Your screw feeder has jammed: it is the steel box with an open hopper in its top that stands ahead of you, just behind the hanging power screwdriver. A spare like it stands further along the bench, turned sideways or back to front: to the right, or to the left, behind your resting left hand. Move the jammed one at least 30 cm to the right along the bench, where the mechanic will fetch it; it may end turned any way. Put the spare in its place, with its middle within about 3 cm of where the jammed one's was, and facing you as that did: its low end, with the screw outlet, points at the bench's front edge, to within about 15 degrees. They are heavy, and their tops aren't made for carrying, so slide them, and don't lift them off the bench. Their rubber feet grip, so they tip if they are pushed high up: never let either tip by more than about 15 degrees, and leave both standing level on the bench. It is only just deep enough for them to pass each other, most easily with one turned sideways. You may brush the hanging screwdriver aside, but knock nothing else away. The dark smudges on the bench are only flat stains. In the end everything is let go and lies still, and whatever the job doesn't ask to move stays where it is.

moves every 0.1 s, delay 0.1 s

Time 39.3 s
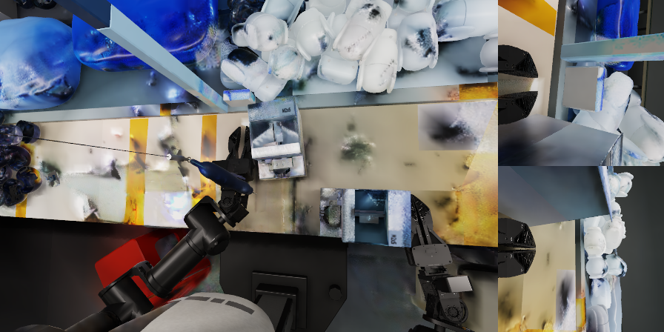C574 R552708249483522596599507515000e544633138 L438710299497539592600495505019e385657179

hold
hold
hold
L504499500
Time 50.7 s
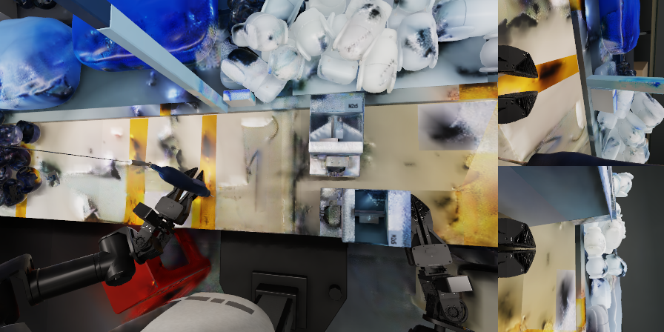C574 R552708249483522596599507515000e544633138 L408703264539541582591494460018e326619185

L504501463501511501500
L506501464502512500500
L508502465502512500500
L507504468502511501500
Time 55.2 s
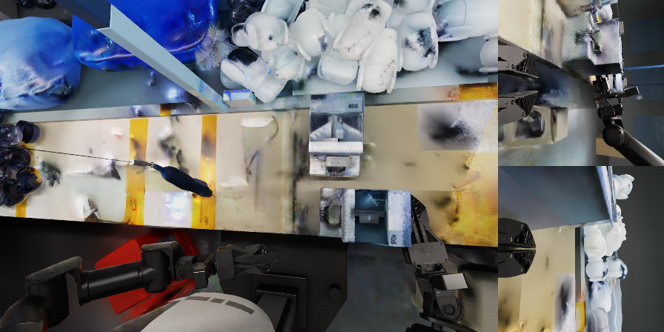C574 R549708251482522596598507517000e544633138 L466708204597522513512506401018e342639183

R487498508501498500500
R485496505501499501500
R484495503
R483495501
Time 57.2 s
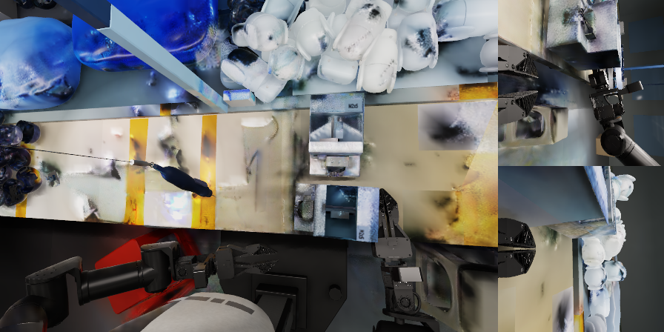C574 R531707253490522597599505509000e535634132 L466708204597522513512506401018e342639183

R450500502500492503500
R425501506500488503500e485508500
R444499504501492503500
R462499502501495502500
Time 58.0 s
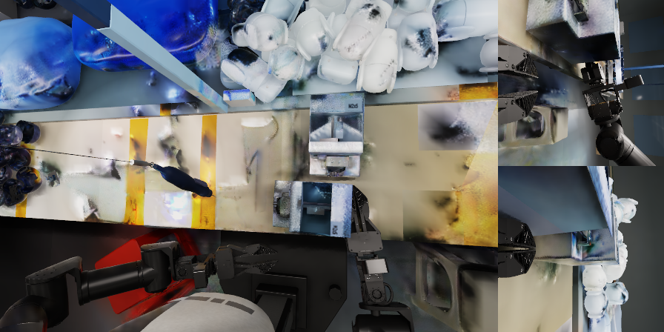C574 R517708255486522596599505513000e530637132 L466708204597522513512506401018e342639183

R453499504500495502500
R448499504500495502500e495505504
R450497503501495503500e497504504
R462496499501495502500
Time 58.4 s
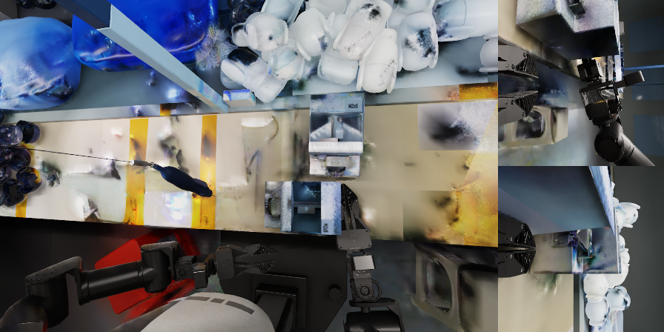C574 R507708256485523596599506514000e529638133 L466708204597522513512506401018e342639183

R471497501501496501500
R464496501501496501500
R463497501501496502500
R455497500501495502500e496504504
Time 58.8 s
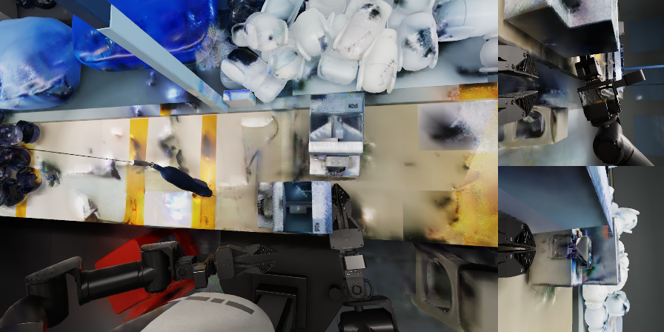C574 R505708256486523596599505513000e528638133 L466708204597522513512506401018e342639183

R455498500500495503500e498504505
R446498502500494503500e497506507
R451497502501494503500
R466496499501496502500
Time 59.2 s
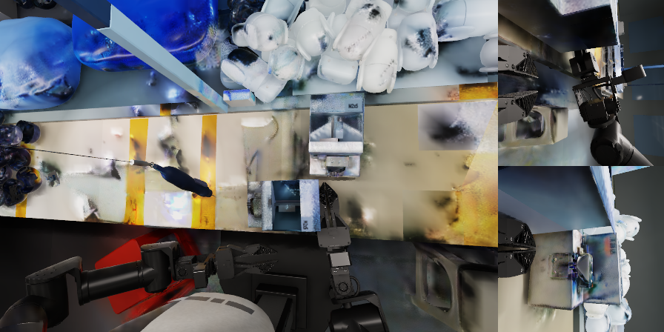C574 R495708257484523596599506515000e527639134 L466708204597522513512506401018e342639183

R472496499501497501500
R471497500501497501500e500503505
R471497499501496502500e504503506
R474497498500495502500
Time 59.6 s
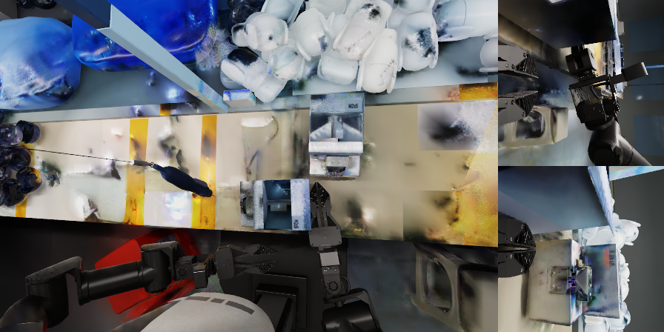C574 R493708257485522596599505514000e526640135 L466708204597522513512506401018e342639183

R468498498500495502500e502503505
R470497498501496502500e503503506
R471497497501495502500
R465497499501495502500e500505507
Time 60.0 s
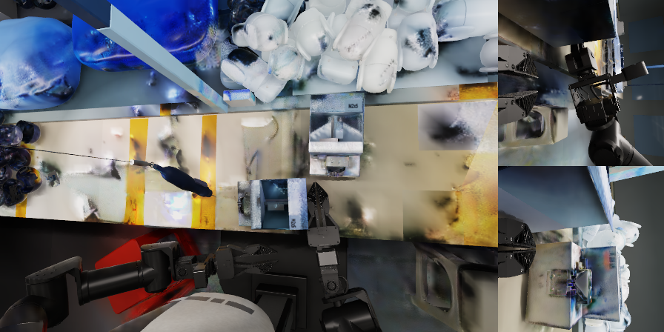C574 R491708257485523596599505514000e527640135 L466708204597522513512506401018e342639183

R469498501500496502500e503505509
R458498503501494502500e503507512
R500500500500500500500
R500500500500500500500
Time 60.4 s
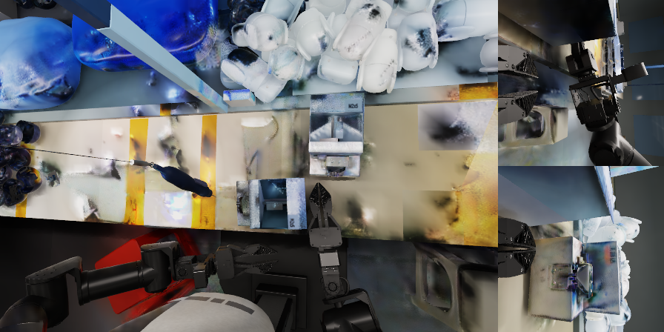C574 R493708256487523596599505512000e527640135 L466708204597522513512506401018e342639183

R504500500
R507500500
hold
hold
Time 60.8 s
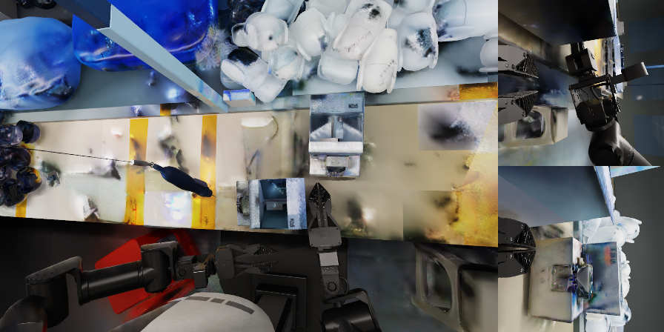C574 R494709256488523596599505512000e527640135 L466708204597522513512506401018e342639183

R495498500500498500500
R489497503501495501500
R489498504501495501500
R490498505500496501500
R488497504500495501500
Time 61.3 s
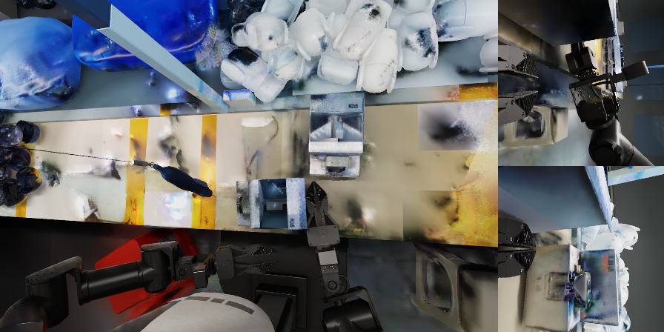C574 R490708257482523596598506517000e528640136 L466708204597522513512506401018e342639183

R490496504501496501500
R487497503
R484497501
R481497499e500502503
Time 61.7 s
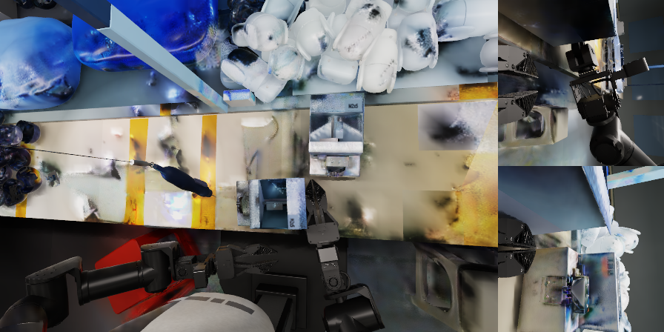C574 R490708259481523596598506518000e529641137 L466708204597522513512506401018e342639183

R479497498500497502500e502502504
R476497497500497502500
R475497497501497502500
R474496496501497502500
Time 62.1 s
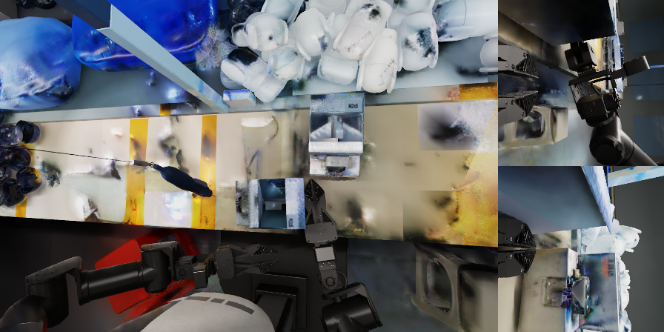C574 R489708259483523596598506517000e529641137 L466708204597522513512506401018e342639183

R472496495501496502500
R473498496500496502500
R475498496500496502500
R475498495500496502500
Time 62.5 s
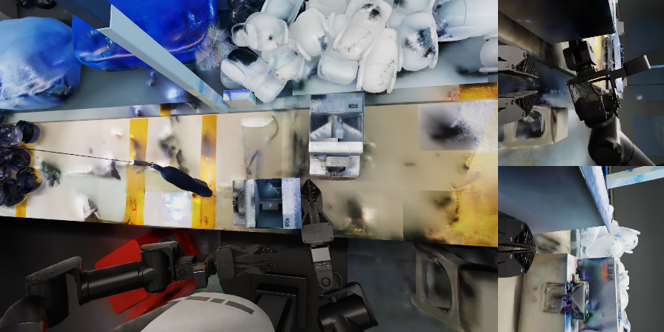C574 R487707259483522596599506516000e528641137 L466708204597522513512506401018e342639183

R474497495500496502500e501502503
R475497495500496501500e502502504
R474497495500496501500
R474498495500496502500
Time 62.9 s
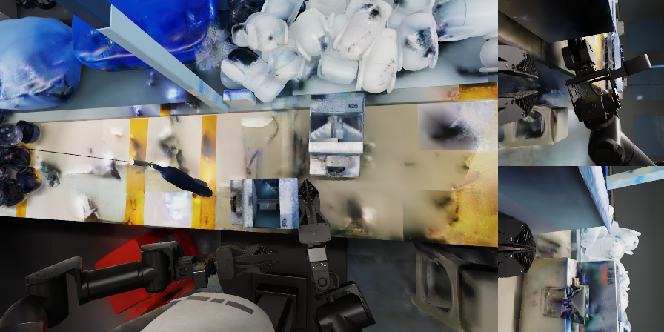C574 R485707258484523596599505516000e528641138 L466708204597522513512506401018e342639183

R474498495500496502500
R474497494500496502500
R475497494500497502500
R475497494501496502500
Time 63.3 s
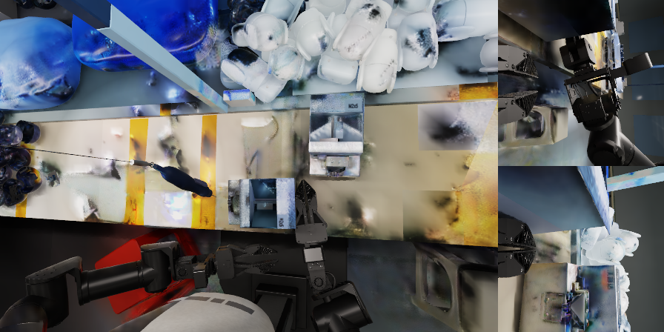C574 R483707258484523596599505515000e527642138 L466708204597522513512506401018e342639183

R477498494501496502500e502502503
R479498495500496502500e503501503
R479498495500496502500
R480498494500496502500
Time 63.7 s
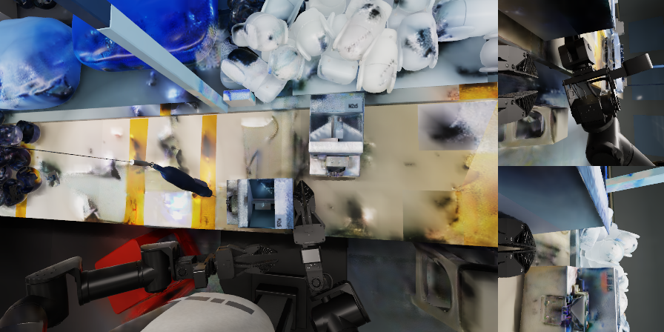C574 R483707258484522596599506515000e528642138 L466708204597522513512506401018e342639183

R500500500500500500500
hold
R499500499
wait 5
R504498498500500500540
R510496496500500500540
R512494495500500500540
R508493494500499501540
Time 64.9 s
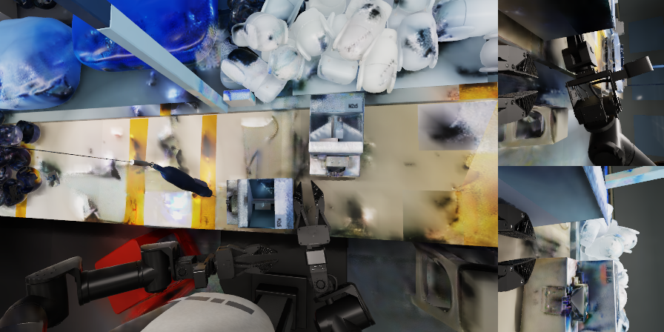C574 R487706257485522596599505514031e530641138 L466708204597522513512506401018e342639183

R508493494500499501540
R508494495501499500540
R507494494501499500532
R507494494500498500520
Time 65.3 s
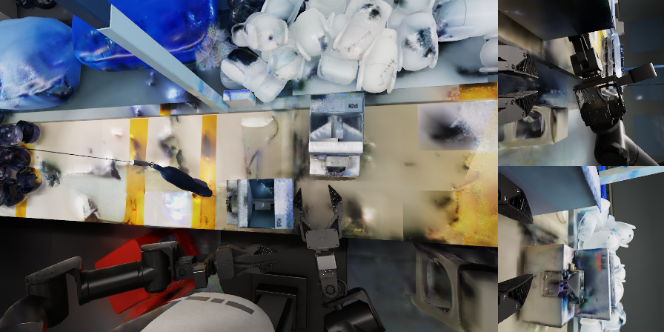C574 R493704255486522597599505514082e535636135 L466708204597522513512506401018e342639183

R519484483500499500511
R532474473500500500505
R536472465
R531469462e519456474
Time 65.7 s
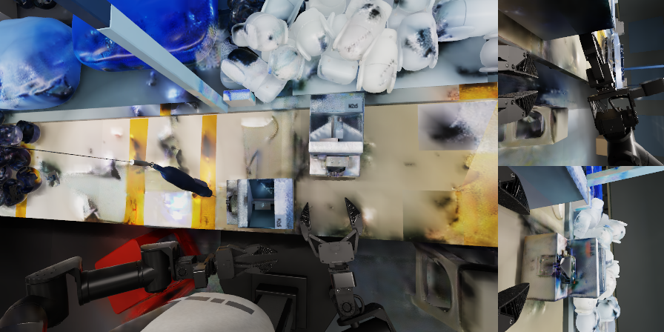C574 R502695246484521596599506515093e542626130 L466708204597522513512506401018e342639183

R523472463e511458475
R521476466
R512487480
R505498494
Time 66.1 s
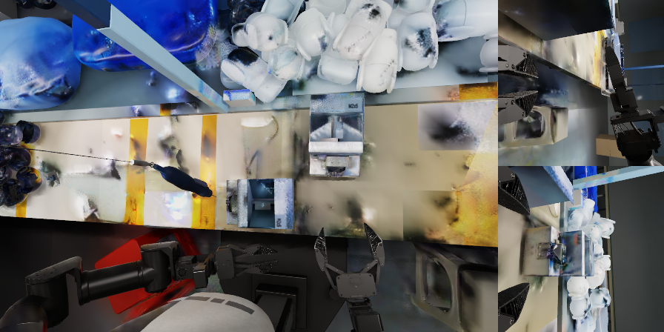C574 R510685233484522596599506515093e547613123 L466708204597522513512506401018e342639183

R502499501
R502499502
R502499501
R502500501
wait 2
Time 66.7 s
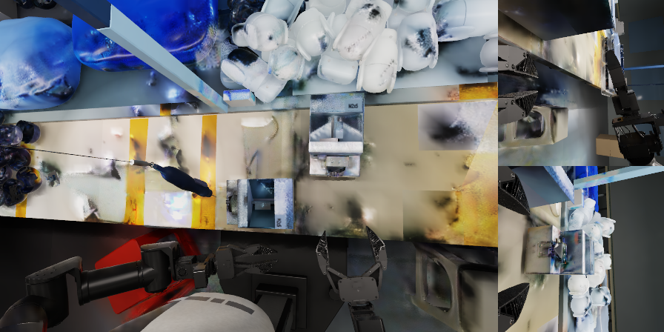C574 R510685234484522596599506515093e548612122 L466708204597522513512506401018e342639184

hold
L503500503
L508500507
L515499513
L520498516500499499500
L523498519
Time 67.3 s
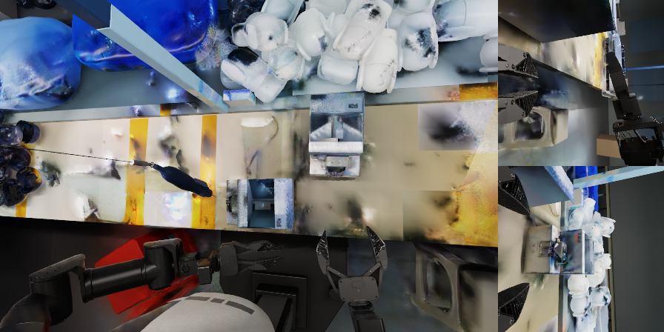C574 R510685234484522596599505515093e548612123 L471708209597522514513506401018e345641185

L525498520501499500500
L523498519
L520497515500499499500
L513499512
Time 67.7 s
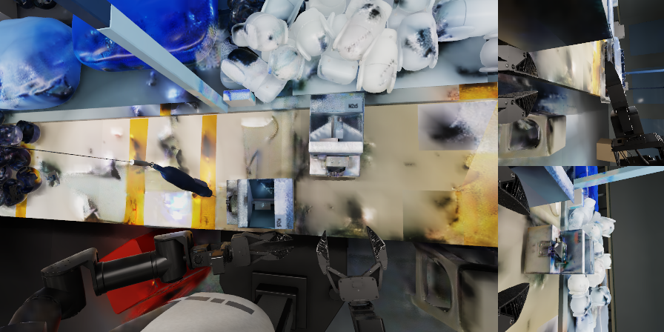C574 R510685234484522596599505515093e548612123 L479708216596522515514506401018e350644188

L507500511
L505500512
L505499512
L506496513e504503500
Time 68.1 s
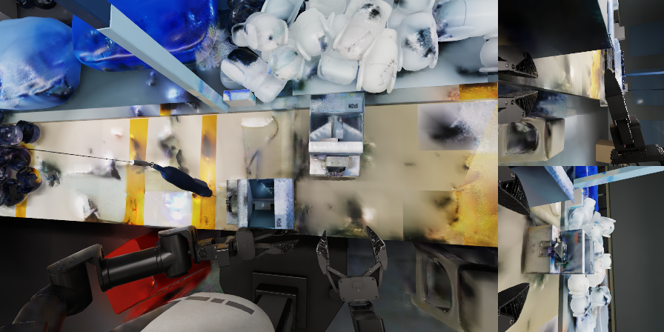C574 R510685234484522596599505515093e548612123 L481708219596522515514506401018e352645189

L504494515e503502500
L504493523501495499500
L504493530501492499500
L503493535501489499500
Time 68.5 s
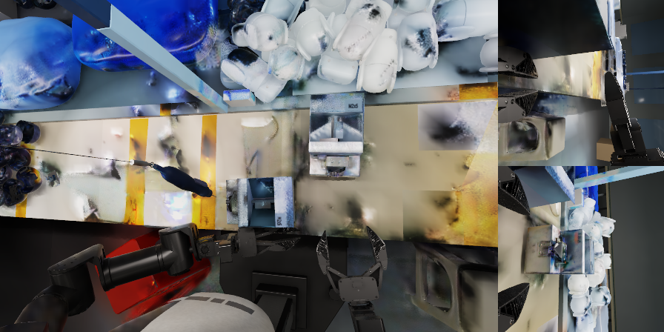C574 R510685234484522596599505515093e548612123 L482709221596523515514505401016e353646189

L503493540502487499500
L504494542502487499500
L504495542502487499500
L507496557502481499500e517510495
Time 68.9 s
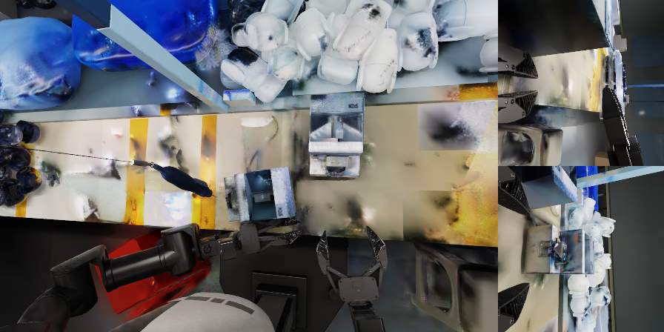C574 R510685234484522596599505515093e548612123 L484708229594523526526505404017e356647188

L507496553502482499500
L499496547502484500500e512506495
L497497548501483500500e514507492
L491497543501484500500
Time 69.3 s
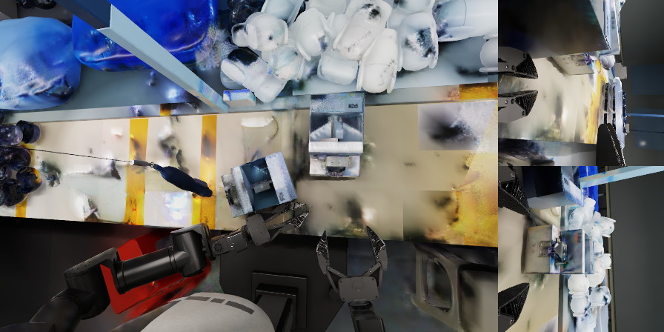C574 R510685234484522596599505515093e548612123 L487708238590522539539505408017e361650186

L490497562501478500500e516508492
L491496554502481500500e517508492
L491497543502485500500
L492500540501485501500
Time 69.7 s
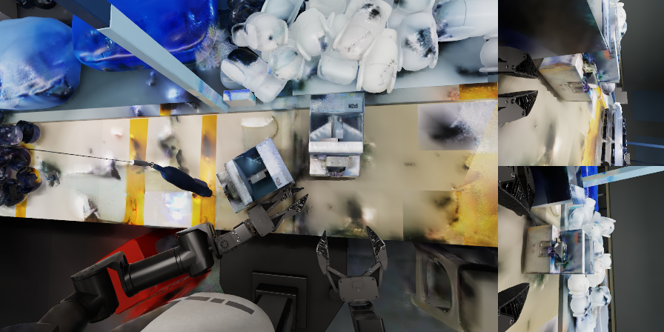C574 R510685234484522596599505515093e548612123 L486707252580522556557505418016e365652184

L489500540501485501500
L485499539501485500500
L483499538501485500500
L482500538501484501500
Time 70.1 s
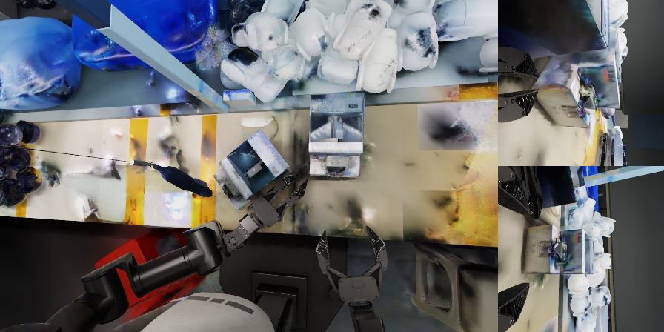C574 R510685234484522596599505515093e548612123 L485707262570522569569505428015e371654184

L478501541501483501500e515504496
L476501542501482501500
L473501540501483501500e513503499
L471501541500482501500
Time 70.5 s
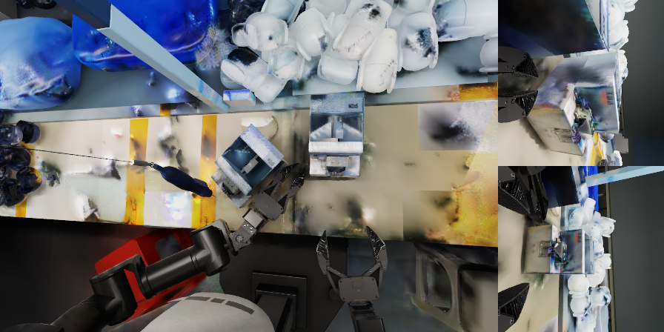C574 R510685234484522596599505515093e548612123 L481707273555521581582505443015e377655183

L473502533500484501500
L481503523500489501500
L481503520500491502500
L479502520500491502500
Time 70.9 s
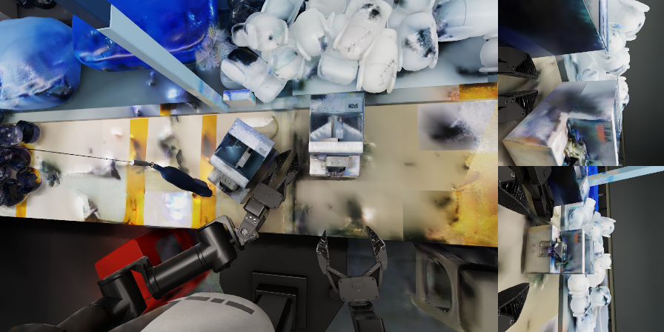C574 R510685234485522596599505515093e548612123 L477707279544522587589504454015e382656182

L478501521501490501500
L481502520501491501500
L484503515500494501500e499499511
L483502515500494502500e496498512
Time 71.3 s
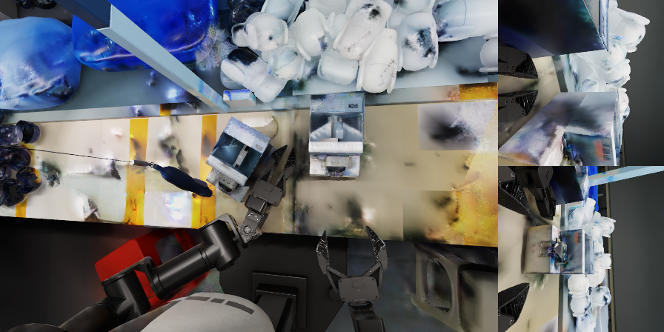C574 R510685234485522596599505515093e548612123 L474707283538522590592503461015e384656183

L482501514501494502500
L483502512501494502500
L484503512500494501500
L484503514500494501500
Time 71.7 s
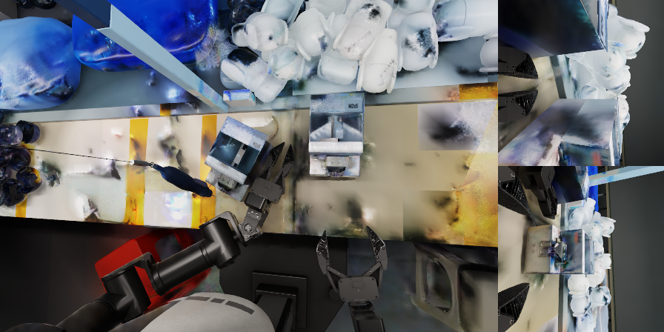C574 R510685234485522596599505515093e548612123 L473706285534522591593504464015e384656185

L484503513500495502500e498499508
L484503511501496502500e496499508
L486502509501497502500
L487503507500497502500
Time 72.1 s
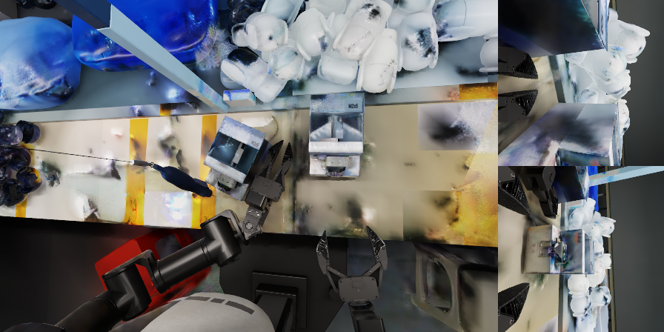C574 R510685234485522596599505515093e548612123 L472706286532522592594504466015e384656186

L500500500500500500500
hold
hold
L498501501
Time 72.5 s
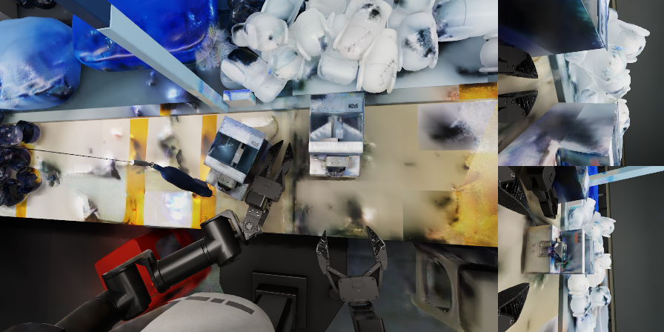C574 R510685234485522596599505515093e548612123 L472706286532522592594504466017e384656187

L498501501
L498501501
L498501501
L498501501
L498501501
L498501501
L498501501
L498501501
L494501499500498501500
L491501499500497502500
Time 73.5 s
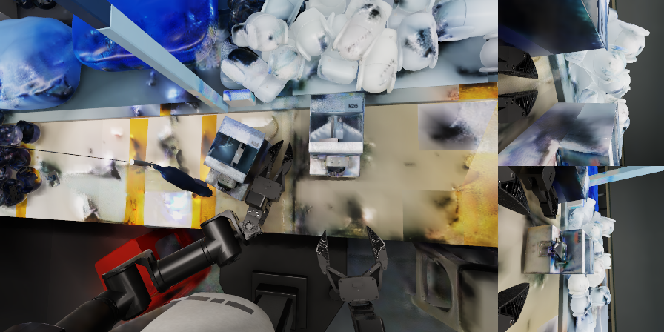C574 R510685234485522596599505515093e548612123 L472706286532522592594505466017e384656186

L488502499500497502500
L486503500500496502500
L483504506499495502500
L481505513499493501500e499499508
